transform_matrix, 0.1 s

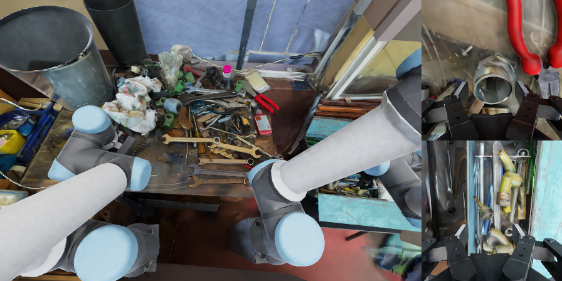R 202 -640 -22, 0 0 -100, -99 13 0, 60. L 329 337 50, 11 22 -97, -90 44 0, 62. Camera 18 1 706, 47 -5 -88, -7 -100 3
right matrix: -0.134 -0.991 -0.004 0.202 -0.991 0.134 0.001 -0.640 0.000 0.004 -1.000 -0.022; gripper: 0.060
left matrix: -0.430 -0.896 0.109 0.329 -0.869 0.444 0.217 0.337 -0.243 -0.001 -0.970 0.050; gripper: 0.062

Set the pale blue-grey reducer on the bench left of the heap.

right matrix: -0.135 -0.991 -0.004 0.202 -0.991 0.135 -0.001 -0.640 0.001 0.004 -1.000 -0.022
left matrix: -0.431 -0.896 0.110 0.330 -0.869 0.444 0.217 0.336 -0.243 -0.002 -0.970 0.069
